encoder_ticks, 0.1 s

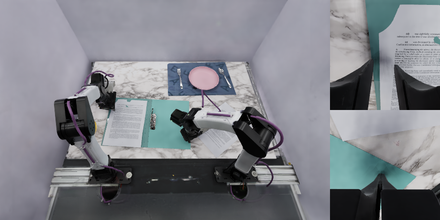R joints 51 102 59 -51 13 114, 186 -81 17, 12 -20 -97, -89 -46 -2, 0. L joints 9 106 68 -32 5 11, 370 355 37, 34 -2 -94, -5 -100 1, 33. Camera -108 44 852, 49 -1 -87, -1 -100 0
2628,3213,2717,1469,2197,3345,0,2145,3259,2825,1685,2102,2169,33

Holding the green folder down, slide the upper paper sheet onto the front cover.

2629,3168,2783,1335,2203,3352,0,2145,3224,2898,1585,2104,2169,34
